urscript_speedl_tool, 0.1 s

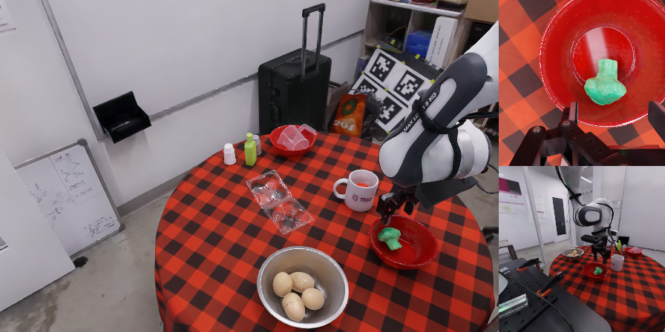R 343 650 576, 1 100 0, -90 1 -43, 72. Camera 750, -3 63 77, 100 4 0

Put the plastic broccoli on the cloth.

speedl(in_tool([-0.004, -0.006, 0.073, 0.00, 0.00, 0.00]), a=5)
rq_move(47)
